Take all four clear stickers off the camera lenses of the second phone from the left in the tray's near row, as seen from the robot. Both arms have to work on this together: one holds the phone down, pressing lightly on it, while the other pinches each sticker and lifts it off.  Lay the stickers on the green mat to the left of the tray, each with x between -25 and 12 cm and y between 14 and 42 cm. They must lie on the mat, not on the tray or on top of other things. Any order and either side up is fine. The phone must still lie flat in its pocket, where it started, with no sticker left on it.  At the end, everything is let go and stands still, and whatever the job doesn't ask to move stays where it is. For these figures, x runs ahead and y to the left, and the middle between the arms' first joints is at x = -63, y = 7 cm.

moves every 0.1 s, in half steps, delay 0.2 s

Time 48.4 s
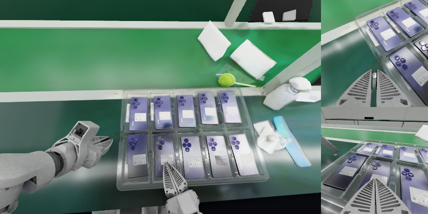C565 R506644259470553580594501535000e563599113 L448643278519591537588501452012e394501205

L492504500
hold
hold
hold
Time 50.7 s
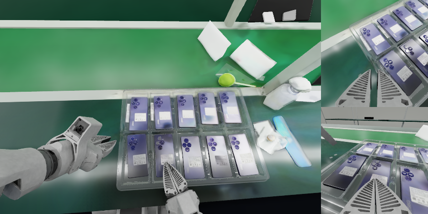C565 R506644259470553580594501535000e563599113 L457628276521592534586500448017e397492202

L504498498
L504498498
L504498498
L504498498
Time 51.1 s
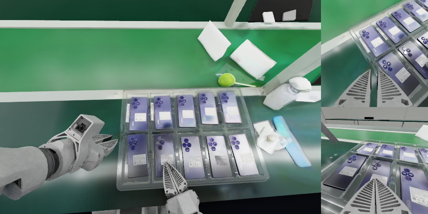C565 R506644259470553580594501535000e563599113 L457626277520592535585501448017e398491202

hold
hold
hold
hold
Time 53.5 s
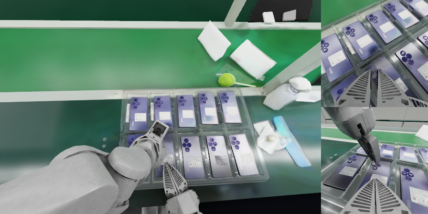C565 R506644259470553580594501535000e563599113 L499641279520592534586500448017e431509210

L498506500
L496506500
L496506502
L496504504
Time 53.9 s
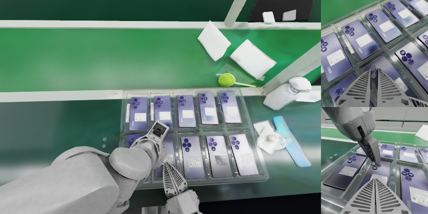C565 R506644259470553580594501535000e563599113 L499642279521592534586500448017e431509210

L496504504
L498502506
L498502506
L498502504
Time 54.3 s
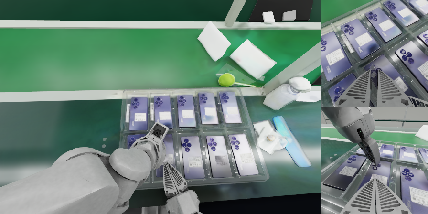C565 R506644259470553580594501535000e563599113 L499643278521592534586500448017e431509211

L498502502
L498502502
hold
L500502500
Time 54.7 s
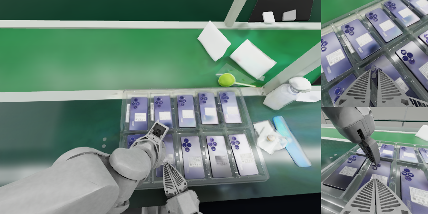C565 R506644259470553580594501535000e563599113 L499643279521592534586500448017e431510211

L500502500
L498504500
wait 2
L500502500
hold
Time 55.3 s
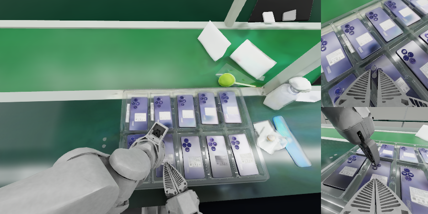C565 R506644259470553580594501535000e563599113 L499644279520592535586500448017e431510211

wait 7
L500500500500500500492
L500500500500500500492
hold
hold
hold
hold
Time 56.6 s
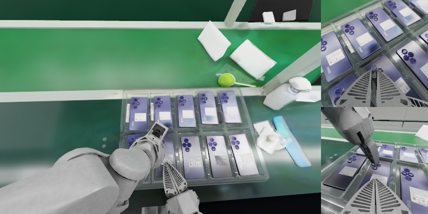C565 R506644259470553580594501535000e563599113 L499644279520592535586500448012e430510211

L500496500
L500494500
L500484500
L502474500
L474446495
L448426489
L426410490
L420406490
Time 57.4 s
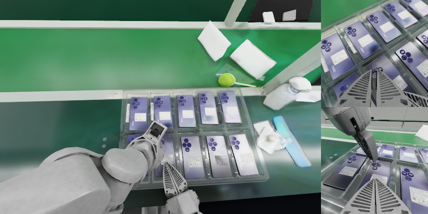C565 R506644259470553580594501535000e563599113 L496638278521592534585500448012e427505210

L446440495
L478476499
L496496496
hold
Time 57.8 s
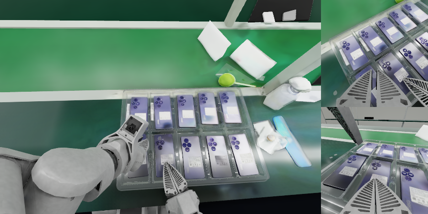C565 R506644259470553580594501535000e563599113 L485624277521591535585501448012e415494206

hold
hold
hold
hold
hold
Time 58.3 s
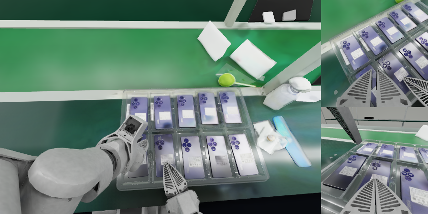C565 R506644259470553580594501535000e563599113 L484624276521591535586501448012e415493206

L470514506502498502500e484504501
L397544515504498504500e444512501
L327578511506498502500e400524495
L307598478e375532485
L347588448498500494500e383534478
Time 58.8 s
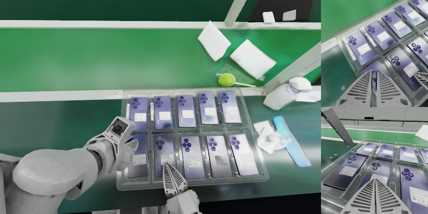C565 R506644259470553580594501535000e563599113 L470631277518592536586503448012e408495206

L413556449496500492500e419526480
L469520478e463512488
hold
L504498506
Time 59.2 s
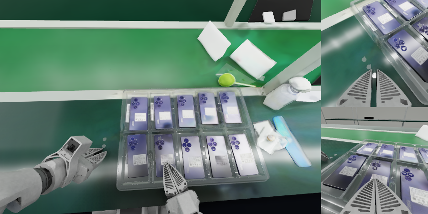C565 R506644259470553580594501535000e563599113 L443646268520592534586500449012e390500203

L504498506
L504498506
L504498504
hold
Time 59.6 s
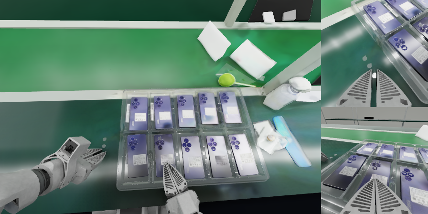C565 R506644259470553580594501535000e563599113 L443646268520592534586500449012e389500202

hold
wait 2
L500500500500500500506
L500500500500500500506
L500500500500500500505
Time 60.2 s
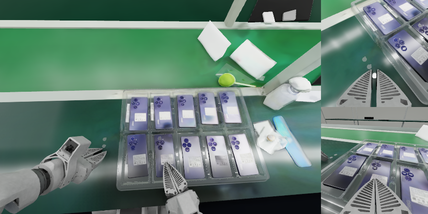C565 R506644259470553580594501535000e563599113 L444646268521592535586500449012e389500202

hold
hold
hold
L500486500
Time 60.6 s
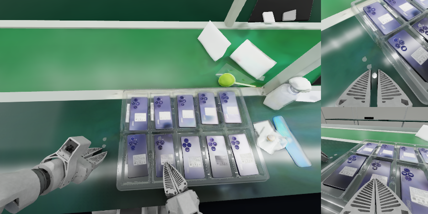C565 R506644259470553580594501535000e563599113 L444646268521592535586500449017e389500202

L500472500
L524444507
L548426510
L557426515
L553434515
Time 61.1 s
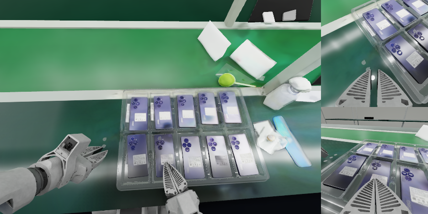C565 R506644259470553580594501535000e563599113 L446641269521591535586500449017e389497201

L553438513
L555438513
L532462506
L506488500
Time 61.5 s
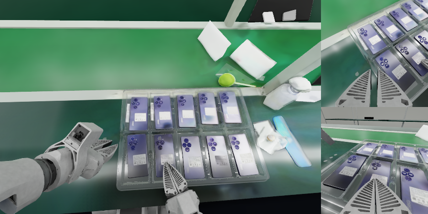C565 R506644259470553580594501535000e563599113 L458627272521591535586500449017e396490200

L494500496
L496502496
L496502496
L496502496
L496502496
hold
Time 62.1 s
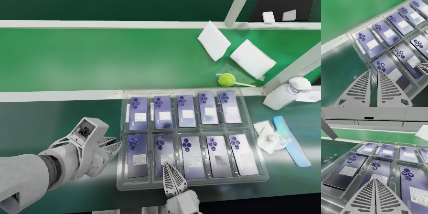C565 R506644259470553580594501535000e563599113 L462622274521591535586500448017e399487200

hold
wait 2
L506506506e512504507
L521520525500500504500e537518520
L550540545502500506500e570538536
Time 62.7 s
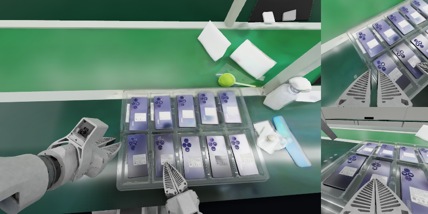C565 R506644259470553580594501535000e563599113 L462622274521591535586500449017e401488201

L584558548e598558545
L616570538e614574542
L641572523e620584532
L646570502498502498500e613582518
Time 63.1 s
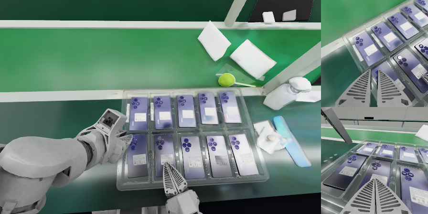C565 R506644259470553580594501535000e563599113 L470628282518592536586503449017e411493206

L629558487496502496500e592570507
L589538483e558546501
L541520488e524520499
L512508495
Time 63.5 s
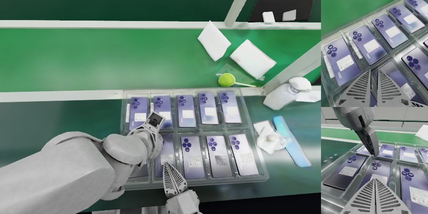C565 R506644259470553580594501535000e563599113 L498639285519591535586502449017e432508210

hold
hold
hold
hold
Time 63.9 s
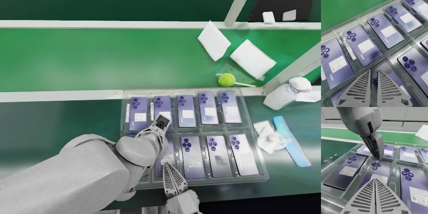C565 R506644259470553580594501535000e563599113 L501641284520592535586501449017e435511210

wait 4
L500502498
L500504498
L500506500
L500506502
L500504504
L498504504
L498504504
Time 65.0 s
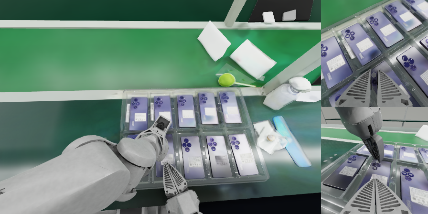C565 R506644259470553580594501535000e563599113 L501642283520592534586501449017e435511210

L498504506
L498504506
L498502506
L498502506
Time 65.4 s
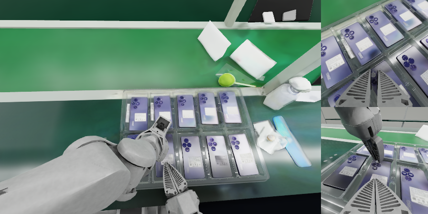C565 R506644259470553580594501535000e563599113 L501643283520592534586500449017e436512210

L498502506
L498502506
L498500504
L500502502
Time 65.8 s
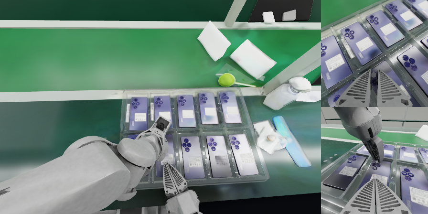C565 R506644259470553580594501535000e563599113 L501643283520592534586500449017e436512210

hold
hold
L500502502
hold
L500502500
L500502500
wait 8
L500500500500500498492
L500500500500500498492
hold
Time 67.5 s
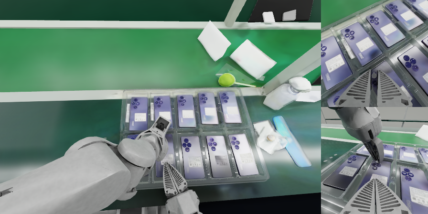C565 R506644259470553580594501535000e563599113 L501644283520592535586501449015e436513210

hold
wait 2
L500498498
L500494500
L500484500
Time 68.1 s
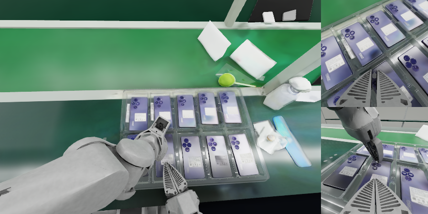C565 R506644259470553580594501535000e563599113 L501644284520591535586500449012e435513210

L500474498
L475448489
L449428481
L431410482
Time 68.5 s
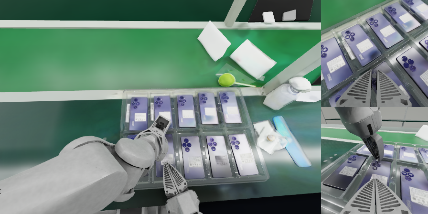C565 R506644259470553580594501535000e563599113 L501642283521591535586500448012e435511210

L425404484
L450436493
L478472503
L494496502
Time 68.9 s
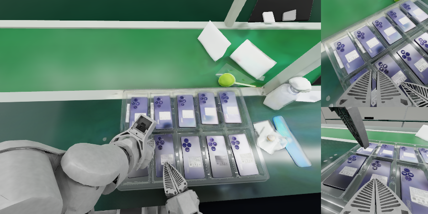C565 R506644259470553580594501535000e563599113 L489626278521592534585500448012e421496207

L496500502
L496500502
hold
hold
